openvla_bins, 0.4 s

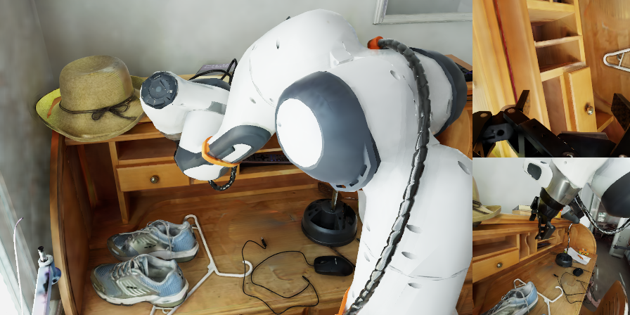R -117 -41 1067, 5 22 97, -8 97 -22, 89. Camera 908, 0 -84 -54

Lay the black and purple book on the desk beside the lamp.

156 65 119 172 132 119 255
